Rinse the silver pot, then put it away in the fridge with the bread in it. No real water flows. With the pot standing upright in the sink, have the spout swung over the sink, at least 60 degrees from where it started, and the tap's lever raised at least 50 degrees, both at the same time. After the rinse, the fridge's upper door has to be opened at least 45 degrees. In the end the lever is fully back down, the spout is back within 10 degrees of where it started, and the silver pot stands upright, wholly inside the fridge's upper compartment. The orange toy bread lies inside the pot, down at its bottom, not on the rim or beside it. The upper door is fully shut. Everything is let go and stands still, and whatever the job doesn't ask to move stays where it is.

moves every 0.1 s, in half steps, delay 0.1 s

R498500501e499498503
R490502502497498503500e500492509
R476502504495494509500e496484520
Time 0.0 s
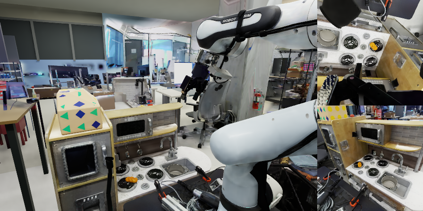C515 R531545435467594509427481434084e596496317

R459504507491490515500e493472534
R443504515488484521500e491462548
R429504523486482526500e486450566
R418504533484480532500e482442583
R412504542483480534500e476436597
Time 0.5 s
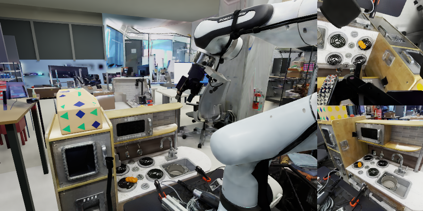C515 R522546436456590500435467431084e594491324

R405506552483482536500e468434609
R399510563483484541500e458434620
R398516575486488542500e448436629
R397526588486492542500e439440637
R401536602489498540500e428448647
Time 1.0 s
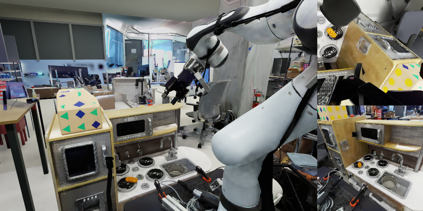C515 R504549444435574486452445432084e587481343

R402548614491502539500e419456651
R408564627497508537500e408468656
R418582638501514532500e399480655
R428600647505520526500e390494655
R441618652509524520500e381508650
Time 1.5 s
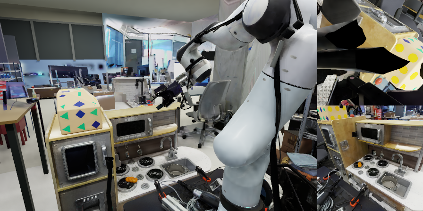C515 R487560465418556489462432437084e573475368

R455634654512528512500e375522646
R472650656518530505500e372538639
R488662653522532499500e370552631
R504672645525532491500e367564619
R521678638528530483500e366576607
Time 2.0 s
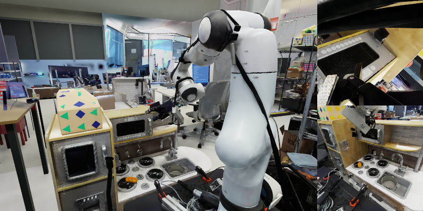C515 R483588491415551511453434441084e552480391

R535678627531530475500e369586594
R549674618533528470500e375594583
R559668607534526467500e381600571
R568658597532522464500e387604560
R574646587533520461500e395608550
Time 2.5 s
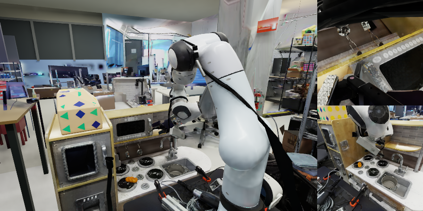C515 R491617508426559534434451443084e532494406

R578632576532516459500e403606537
R576618567530514460500e412604529
R575602558528510461500e421600520
R571588551527508463500e431594513
R565572543524506465500e442584508
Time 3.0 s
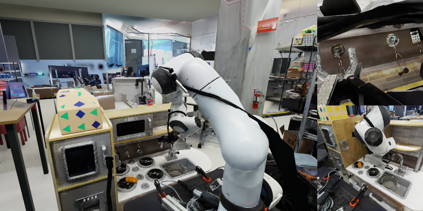C515 R507644520447566553419479445084e516513413

R558558535521506469500e451574504
R547542531519504474500e461560500
R536528526517502479500e468546497
R526514519512500483500e479532496
R515504513508500490500e485518496
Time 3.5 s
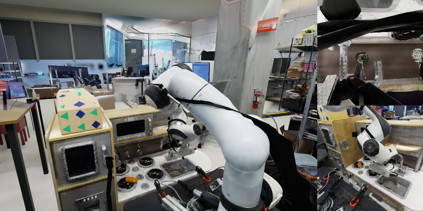C515 R515654524458567561416496446084e509523415

R509496509507500492500
R505490506506500495500
R504490505505500496500
R504490505505500496500
R503490503505500496500
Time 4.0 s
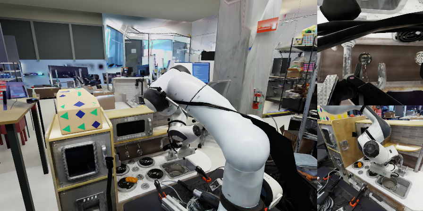C515 R516654525459567561416498446084e508525415

R503492501
R502496499
hold
hold
R503500497
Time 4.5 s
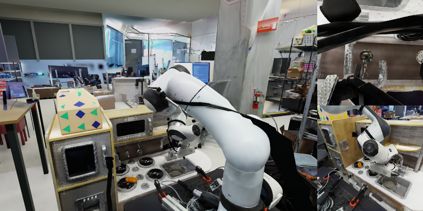C515 R516653526460567563416500446084e508525414

hold
hold
hold
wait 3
R485510520500500500461
R472522541500500500461
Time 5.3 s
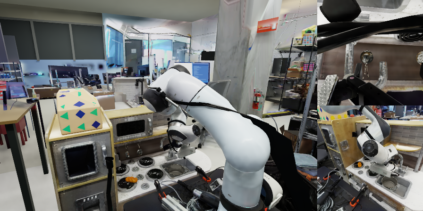C515 R516653526460567563416500446084e508526414

R461532559500500500463
R457544570498502501472
R469544558496504502480
R475546555496504502489
R478542554496504502500
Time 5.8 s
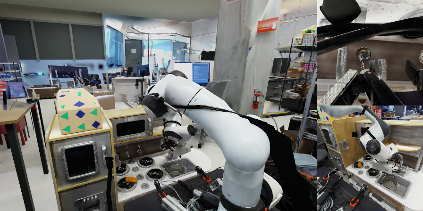C515 R509656534460567563417502445045e506532416

R482534548497504503500
R481528546495504504500
R484524542495504504500
R484522538495504502500
R487520530495504502500
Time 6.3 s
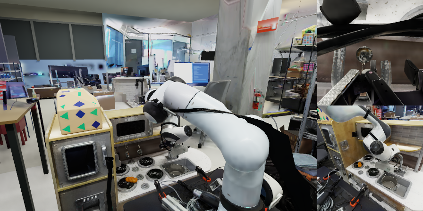C515 R506658540460566564416502446045e507538419

R489520525495502502500
R488520523494502501500
R491520524494502501500
R489518525492502501500
R491518519492502501500
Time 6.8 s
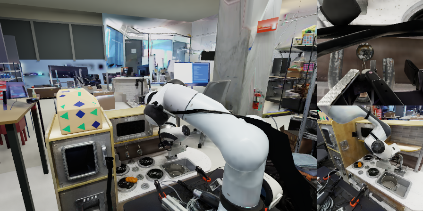C515 R504659543461565565416502446045e507541420

R494518516492500501500
R498518510494500501500
R499518507494502501481
R501518506495502502481
R500518504495502502483e517504519
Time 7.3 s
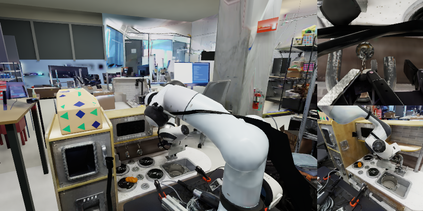C515 R503659545461566564416502446039e508542421

R500514504495500502492
R502508505
R502502504
hold
R496498495
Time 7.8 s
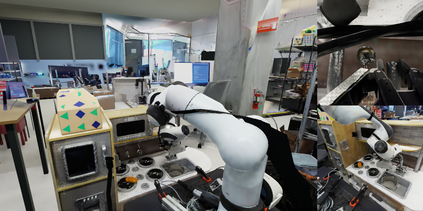C515 R504661546460567563416500446026e510543423

R498498495
R498498496
R498498496
R498498496500500500474
R498498496500500500474
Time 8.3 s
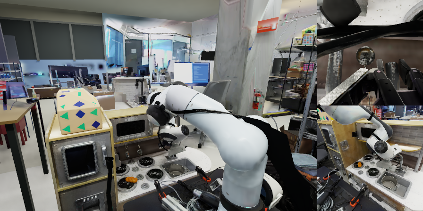C515 R503661546460567563416500446025e510543423

R500498496500500500477
R503498497499500498481
R503498497499500498481
R503498497499500498481
R503498497
R503498497
R501498497
R501498497
hold
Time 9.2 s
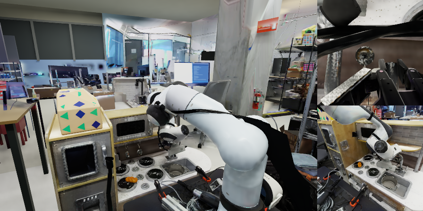C515 R503661546460567562416500446020e510543423

hold
hold
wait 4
R502498495501496502490
R503498492501492502490
R506498484501480502490
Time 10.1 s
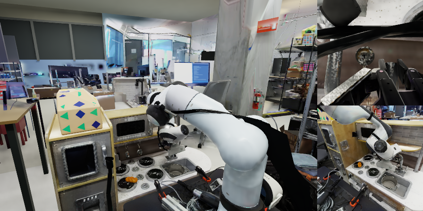C515 R503661546460568562416500446020e510542423

R510496478501468502490
R514496472501456502490
R516496468502450504490
R520496467502446504490
R521496469504444505490
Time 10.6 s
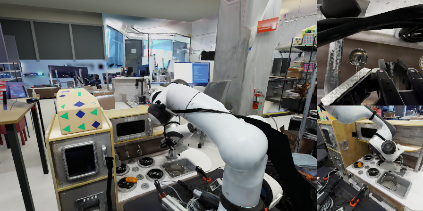C515 R506661541447569549432500427020e512541425

R524496470504444505490
R524496471504444505490
R528496474504442505490
R525496478504442505490
R523496483503440507490
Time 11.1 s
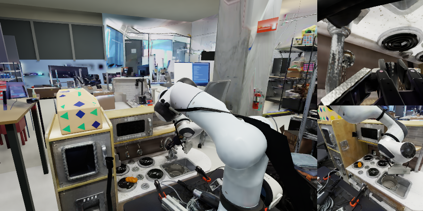C515 R512661535434570529459499409020e520541430

R521496484503440507490
R522496486503438507490
R523496487503438507490
R522496490501438508490
R518496492502442510490
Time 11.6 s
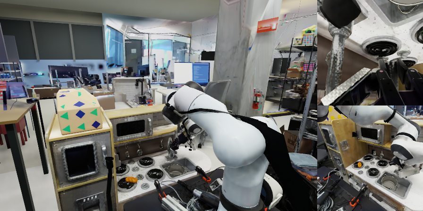C515 R517661533429570509487499401020e527546436

R515496493502448510490
R511496495502454510490
R509496496502456510490
R509496496502458510490
R505496496502462510490
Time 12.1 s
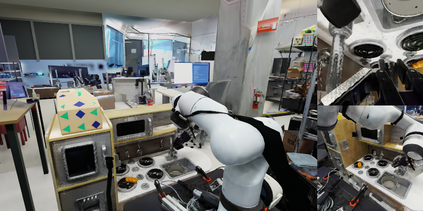C515 R522660532429570490512498401020e537553440

R503496497502466510490
R498498496502472510490
R494498496502478510490
R491498495502482510490
R489498496502486510490
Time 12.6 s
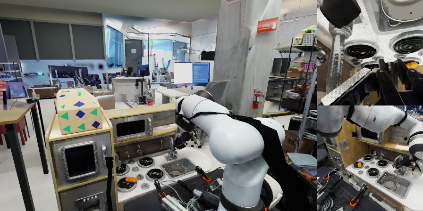C515 R524660532430570484521498402020e542557442

R488498497502486510490
R488498497502488510490
R487498495502488510490
R485498496501490508490
R485498496501494508490
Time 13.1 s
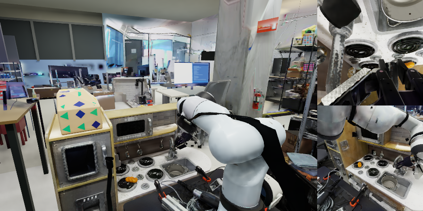C515 R525660532430569481524498403020e544559442

R483498497501496506490
R482498495
R482498495
R482498495
R482498495
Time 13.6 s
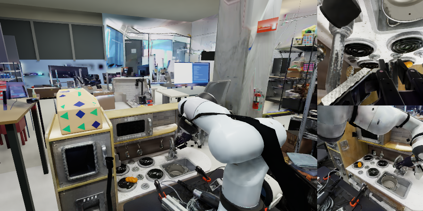C515 R525660532429568480526499403020e545560443

R490498498500502500490
R497500499498506496490
R497500499498506496514
R497500499498506496508
R497500499498506496516
R500502504500506496509
R502504504500508496516
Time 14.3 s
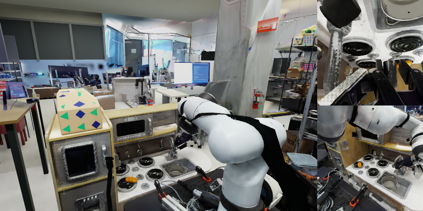C515 R524660531429568479527498404030e545560443

R502504505500508496512e496482500
R528502514501512497509e512484503
R553500520502512499500
R569498521498516501500
R575498525496518502500
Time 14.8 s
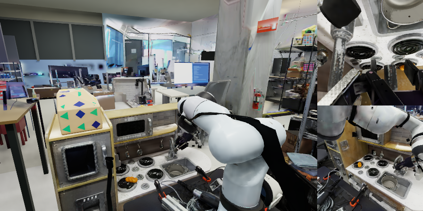C515 R529661533430569484521498402044e545559443

R559500528491524504494
R539502533490530507494
R517504538486536508494
R503504545484542509500
R496504546482546513500
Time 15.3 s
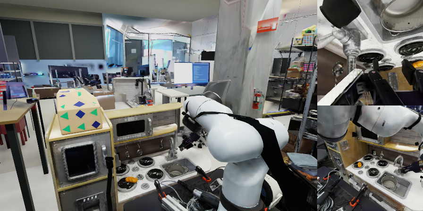C515 R538661537427567491504491400038e551559444

R496506546482548513500
R500506544482548513500
R502506543480550514500e519492503
R502504543480550514500e517488503
R500498544480550514500
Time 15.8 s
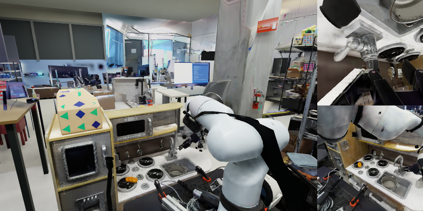C515 R538664544423563507473476407038e552560444

R503496545482550513500
R503494545482550513500
R505496544482550513500
R504498542480550514500
R504498542479550512500
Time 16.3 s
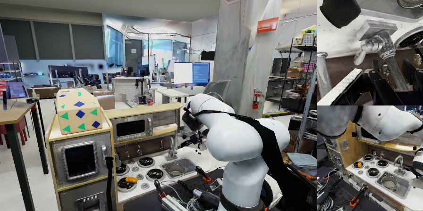C515 R538666550423560522448462424038e551558444

R503498540481550511500
R501498541481550511500
R500498539481550511500
R498500540483546510500
R498502540483544510500
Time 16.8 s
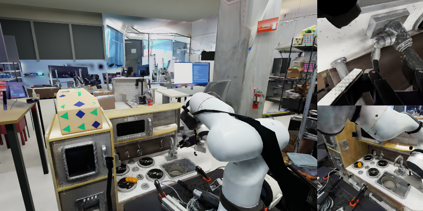C515 R538668557429560537431449449038e549558444

R492508541486536508500
R486512542490530507500
R476518544494520505500
R469526549499512503500
R466534551501506502500
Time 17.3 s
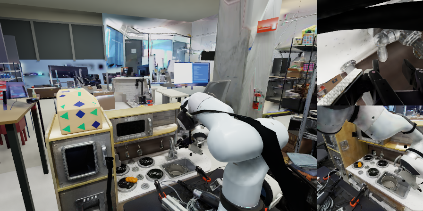C515 R534670561434561544425444466038e546560443

R469538547
R477534541
R482528539
R489522538
R493516538506502504500
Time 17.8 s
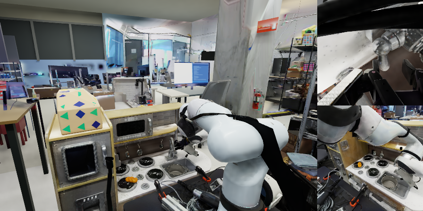C515 R528676565435562543424444467038e547568442

R496512535506502504500e545552497
R496512530e545550497
R495510528
R495508528
R494508527
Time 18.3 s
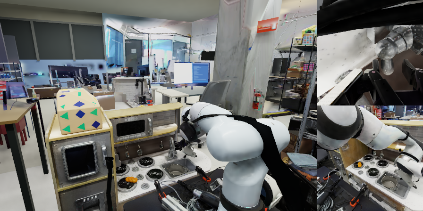C515 R526678567435561545424443467038e550573442

R496506521
R499504518
R502502514500498500489
R501500513500498500489
R503500512502498499491
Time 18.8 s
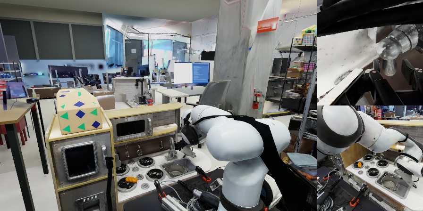C515 R525679569435561546424443468028e552577441

R503500512
R503496512
R499490513
R499488513
R499488512
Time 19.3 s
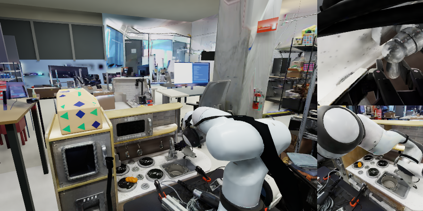C515 R526680569434561545425443467027e554579441

R499490507
R499494503
R498496501500500500473
R497498499500500500473
R499500498500500500475
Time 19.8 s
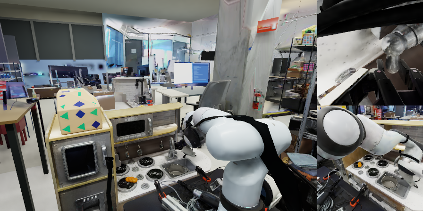C515 R525679570434560545425443466022e554580441

R502502499500500500478
R502502499500500500478
R502502499500500500478
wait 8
R501498497503500503490
R501496497509500505490
R503488497521500512490
R502480495532500518490
R504474489534498513490
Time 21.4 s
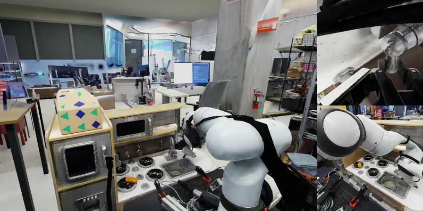C515 R525679570432556548427443463022e555580441

R507468486531494506490
R509466481524492496490
R512464477522490490490
R514464472521490488490e489408518
R516462468518490487490e488406517
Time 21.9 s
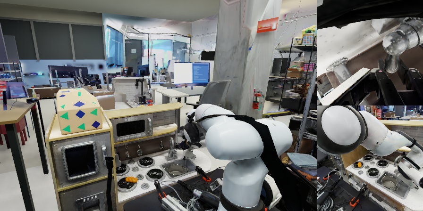C515 R526676570429546554430449451022e555576442

R518462463518490487490
R519464460516488486490
R522464457516488486490
R523468454514488487490
R524470452514490487490
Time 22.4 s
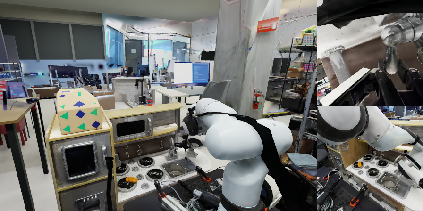C515 R527672567429544554430462440022e554567444

R525474449513490485490
R527478448510492489490
R527482448507496490490
R526486451504498494490
R526490451
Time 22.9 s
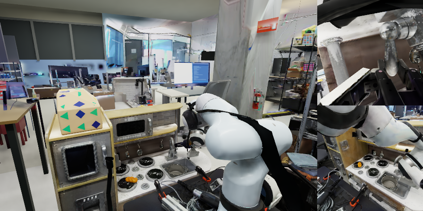C515 R528670565428544554432470433022e554562444

R526492451
R525494454
R523496454
R524498456
R522498457
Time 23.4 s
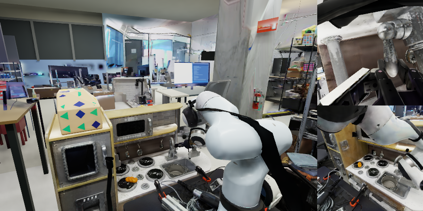C515 R530669562428544554432472432023e554559445

R521498460
R520500462495504498490
R518500463495504498490
R518500463
R518500463
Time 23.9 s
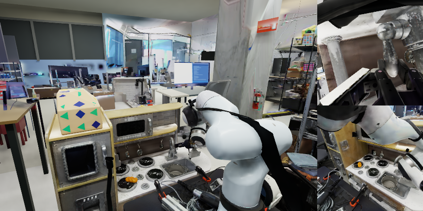C515 R530669562428544554432473432023e554558445

R518500463
R519500465
R514498472
R509496481
R506500489494504501490
R500504496492506501490
R495508504485510507490
R492514512479512512490
R489520520476514515490
R485526524476516515490
R486530526476514515490
R486534526478514514490
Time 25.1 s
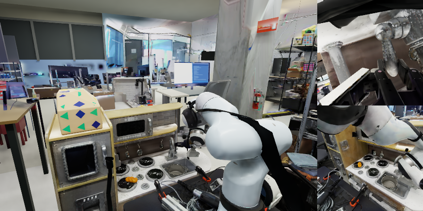C515 R528670565429545554430459442024e554562444

R487536524480512514490
R489536518482510513490
R491532513484508509490
R492530510486508508490
R493530510486508508490
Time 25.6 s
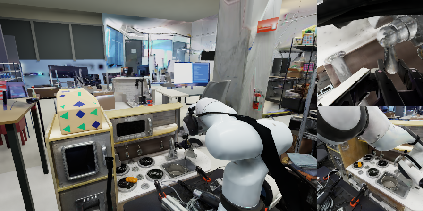C515 R527674568429545554430449450023e555570443

R494528507488506508490
R496526506490506507490
R495526504491506504490
R496522502493504503490
R498518501
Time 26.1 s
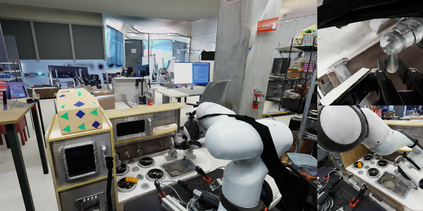C515 R526676570429545554430444455022e556575442

R499514498
R499512498
R499512498
R499510498
R499510498
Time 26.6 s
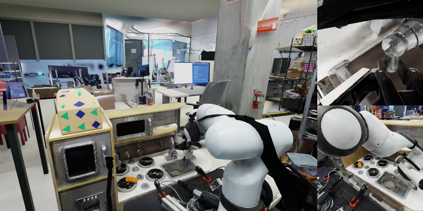C515 R526677570429545554431443456022e557577442

R499510498
R498510496
R497512499
R496516502494500496490
R496518502493500494490
R496522502493500494490
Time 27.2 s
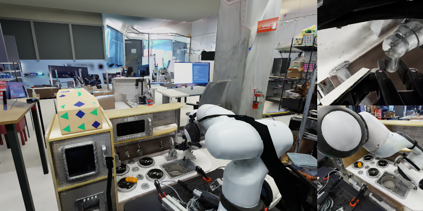C515 R526677570429546554431442457022e557578442

R496522502492500493490
R496524502492500493490
R498524501491500491490
R500500500500500500490
R500500500500500500490
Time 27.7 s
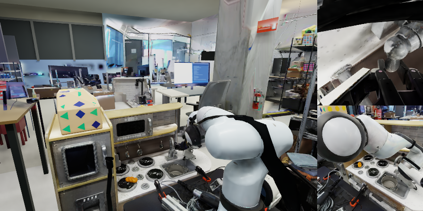C515 R526678570429548552430441459022e557580441

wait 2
R500502500
R500506500
R500506500
R500506500
R500506500500500500514
R500506500500500500508
R500506500500500500508
